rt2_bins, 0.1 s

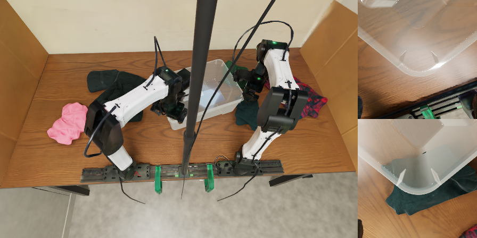R 305 -310 180, -1 0 -100, 89 -46 -1, 93. L 191 53 178, -1 1 -100, -44 -90 0, 93. Camera -190 38 893, 46 -3 -89, -4 -100 1

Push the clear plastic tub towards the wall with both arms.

0 127 128 126 128 129 128 0 128 128 126 129 129 128 0
